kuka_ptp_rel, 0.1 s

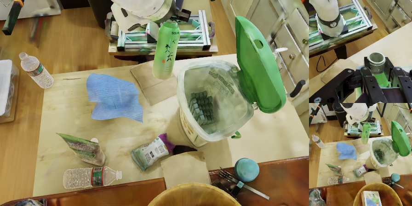R joints -5 -1 -5 -95 15 57 18, 385 5 381, -56 31 -77, 43 90 5, 24. Camera 881 -47 822, -45 0 -89, 1 100 -1

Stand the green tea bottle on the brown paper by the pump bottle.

PTP_REL {A1 -0.82, A2 0.71, A3 -0.79, A4 -2.05, A5 1.50, A6 -0.10, A7 0.90}
GRIP(0.0)
